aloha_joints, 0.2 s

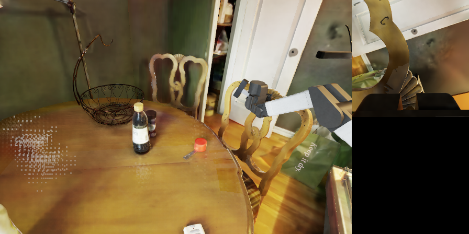R joints -38 158 118 36 57 -69, 391 -509 142, -9 -100 -4, -31 -1 95, 0. Camera 377 460 529, 41 -74 -53, -86 -51 4
[-0.656, 2.751, 2.059, 0.627, 1.002, -1.205, 0.00]

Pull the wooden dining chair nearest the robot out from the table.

[-0.724, 2.790, 2.110, 0.609, 0.991, -1.203, 0.00]
